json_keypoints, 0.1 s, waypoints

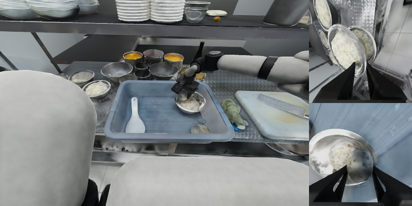R 531 -111 96, 0 1 -100, 73 69 0, 58. L 323 602 141, 56 -2 -83, -83 3 -56, 27. Base. Camera 64 60 506, 70 0 -72, 1 -100 1
{"right": {"points": [531.2, -111.8, 216.2, 502.2, -137.9, 96.2, 559.1, -84.1, 96.3]}, "left": {"points": [255.6, 605.0, 240.9, 302.9, 603.1, 128.1, 342.3, 601.6, 154.6]}, "base": [0.0, 0.0, 0.000]}

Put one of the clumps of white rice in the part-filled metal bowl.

{"right": {"points": [531.2, -111.8, 216.4, 502.2, -138.0, 96.4, 559.1, -84.3, 96.5]}, "left": {"points": [255.7, 605.1, 241.0, 302.6, 603.2, 127.9, 342.6, 601.5, 154.8]}, "base": [-0.1, 0.0, -0.001]}
